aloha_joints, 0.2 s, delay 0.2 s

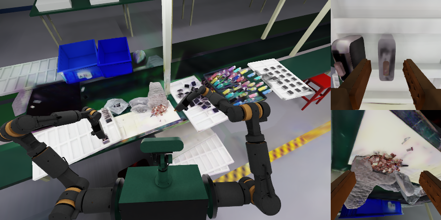R joints 63 96 92 63 36 48 112, 587 -121 154, 25 43 -87, -81 59 5, 59. L joints -90 65 78 -114 -139 47 -147, 433 423 67, 2 1 -100, 89 46 2, 29. Camera -97 -4 1001, 62 -2 -79, -4 -100 0
[-1.576, 1.127, 1.357, -1.994, -2.429, 0.821, -2.560, 0.41, 1.104, 1.684, 1.598, 1.106, 0.620, 0.832, 1.952, 0.82]

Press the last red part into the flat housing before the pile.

[-1.617, 1.142, 1.359, -1.976, -2.479, 0.861, -2.523, 0.41, 1.121, 1.751, 1.494, 1.021, 0.588, 0.948, 2.195, 0.81]
